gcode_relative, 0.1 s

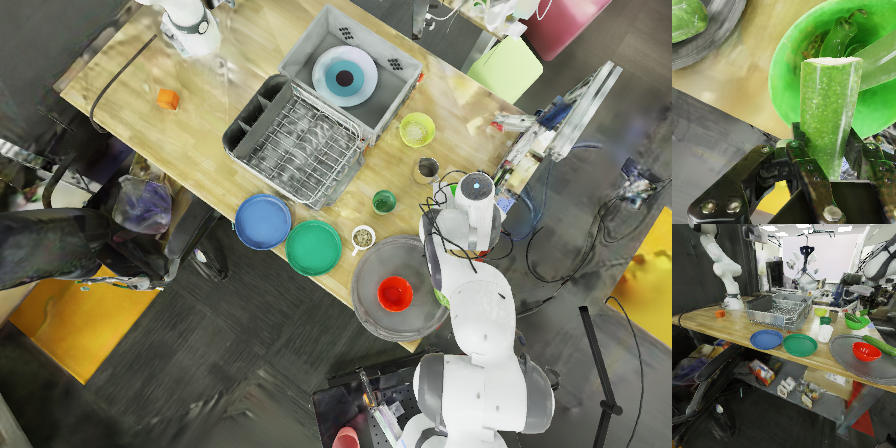R 602 -285 131, -6 -24 -97, 96 -28 1, 36. Camera 475 161 1328, 16 -4 -99, -23 -97 0

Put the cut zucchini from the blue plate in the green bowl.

G91 G1 X0.3 Y-0.6 Z-1.2 A0.0 B-0.2 C0.1 S0.2
